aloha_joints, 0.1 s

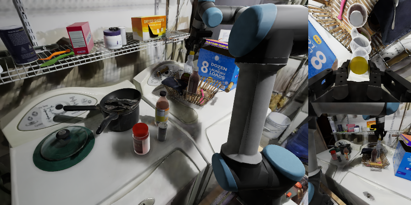R joints -213 -72 73 -104 -88 172, 647 -247 260, 21 -9 -97, 41 91 0, 34. Camera 16 514 561, 65 -49 -59, -59 -81 2
[-3.713, -1.252, 1.273, -1.821, -1.535, 2.999, 0.39]

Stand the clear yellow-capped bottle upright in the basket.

[-3.719, -1.269, 1.344, -1.886, -1.522, 2.959, 0.00]
